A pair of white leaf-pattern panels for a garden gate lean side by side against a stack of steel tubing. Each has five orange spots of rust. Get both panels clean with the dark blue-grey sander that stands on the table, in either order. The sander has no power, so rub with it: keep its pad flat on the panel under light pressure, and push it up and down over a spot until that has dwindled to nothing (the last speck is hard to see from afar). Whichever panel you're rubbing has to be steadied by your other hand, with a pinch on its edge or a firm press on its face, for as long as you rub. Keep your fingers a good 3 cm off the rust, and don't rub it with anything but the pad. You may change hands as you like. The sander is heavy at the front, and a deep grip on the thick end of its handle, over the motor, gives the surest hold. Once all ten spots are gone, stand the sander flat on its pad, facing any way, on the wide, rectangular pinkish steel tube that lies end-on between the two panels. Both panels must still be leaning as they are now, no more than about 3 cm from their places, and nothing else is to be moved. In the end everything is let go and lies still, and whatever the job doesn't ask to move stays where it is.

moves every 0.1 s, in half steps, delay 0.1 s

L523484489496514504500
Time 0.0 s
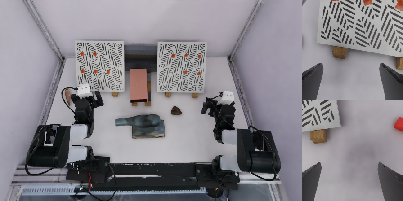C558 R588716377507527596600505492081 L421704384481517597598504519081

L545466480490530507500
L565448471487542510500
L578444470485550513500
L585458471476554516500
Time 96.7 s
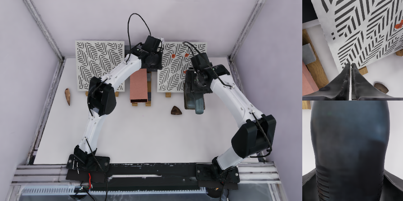C558 R559687375506585552600492501066 L516690421544571555589472465000

R490376558557500511490 L500504500
R490378555554500511490 L500504500
R492382551551502511490 L500504500
R493392544547502510490
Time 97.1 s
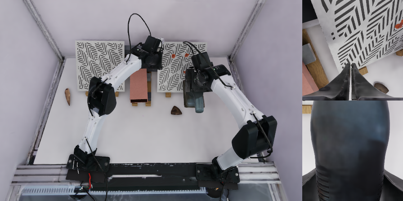C558 R559684377504582556600493502066 L517690421544571555589472465000

R493412541540502508490
R496444535528504505490
R495476531517502503490
R492500526507502501490
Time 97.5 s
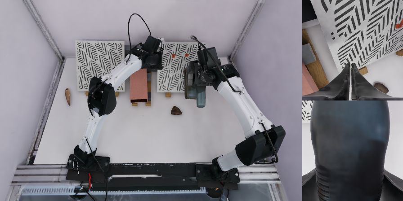C558 R559672380503572569600496500066 L517690420544571555589472465000

R492510517
R493512516
R494512514
R494512514
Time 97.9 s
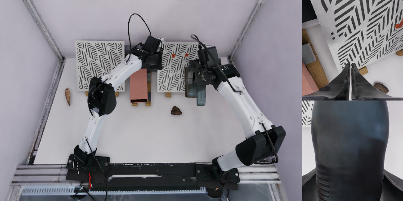C558 R559671381503571571600496500066 L517690420544571555589472465000

R494510514
R496506513
R496500510
R496496510506500503490
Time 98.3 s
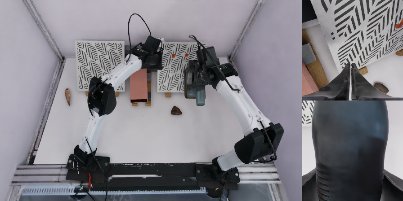C558 R558673382503572569600496500066 L517690420544571555589472465000

R494494509506500503490
R497494509506500503490
R496496507506500503490
R497496509
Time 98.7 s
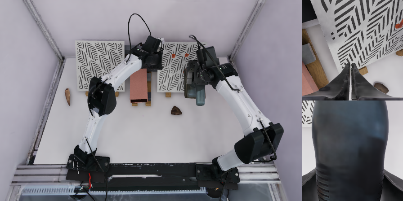C558 R558673382503572569600496500066 L517690420544571555589472465000

R496496507
R497496506
R497496506
R497496506
R496492507
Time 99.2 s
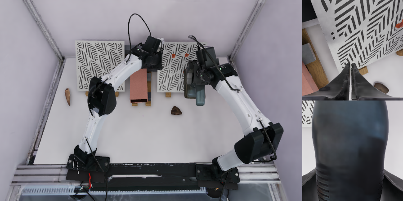C558 R558673382503572569600496500066 L517691420544571554589472465000

R496488507506500503490
R496488507506500503490
R497488509506500503490
R503486520518500504490 L503530506
R507484532530500504490 L506558511
R509482537535498504490 L506568514
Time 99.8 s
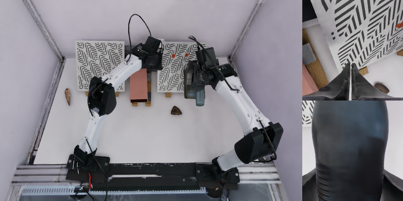C558 R558675382503571570600496500066 L517693420544572554589472465000

R514468545545498503490 L509558520
R519452558557498502490 L509544525506500497500
R519438569566496504490 L509534523507500496500
R517428576575496504490 L504532518507500496500
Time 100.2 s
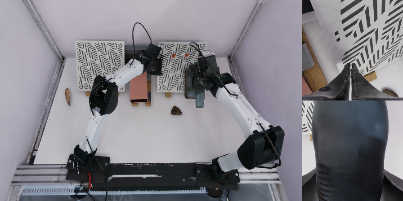C558 R560680385503566575600497499066 L517703421543574552590473465000

R517420582578496504490 L497540503497500503500
R513412586582496505490 L491548492489500509500
R510406589585494505490 L491550489487500510500
R509396593589494507490 L489560486485500510500
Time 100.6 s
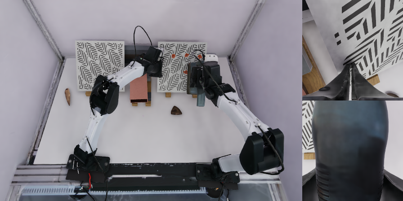C558 R565683391504551586600497498066 L517708421543574552589472465000

R503402605586492507490 L487556487486500511500
R495412616582490505490 L483552492487498510500
R485422615572488504490 L484550493489498511500
R481438599559488502490 L482548496489498511500
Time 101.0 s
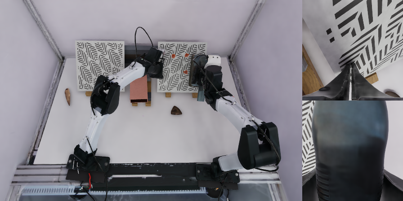C558 R569684402506531595600498495066 L519709419544575550589471464000

R479446578550486504490 L483546494492498511500
R479442564545486503490 L482546496492498511500
R482436558545488503490 L483544497492498511500
R485454541535488501490 L482544499492498511500
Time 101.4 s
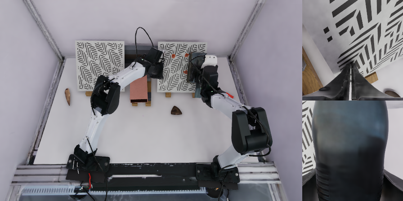C558 R569690411505525597600498495066 L519710419544575549589471464000

R485470530525488500490 L482542499492498511500
R486484520517488500490 L482542499492498511500
R486488517514490500490 L482542499492498511500
R486488517514490500490 L482542499492498511500
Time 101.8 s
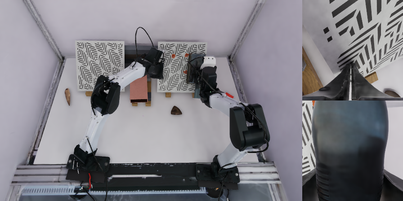C558 R569694413505525597600497496066 L519710419544575549589471464000

R486486517514490500490 L482542499493498510500
R486486517514490500490 L483528503496498507500
R486486517514490500490 L484518507499496507500
R486486517514490500490 L487510510501496504500
R486486517514490500490 L487504513
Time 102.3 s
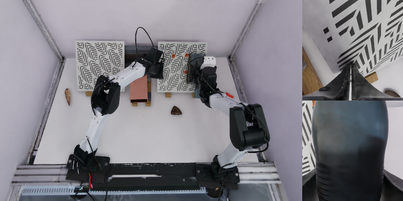C558 R569694413505525597600497496066 L519710419544575549589471464000

R486484517514490500490 L489498514503496503500
R487484516513490501490 L490492516504496501500
R486484514513492501490 L490488518506496500500
R487482513511492503490 L492482520508496500500
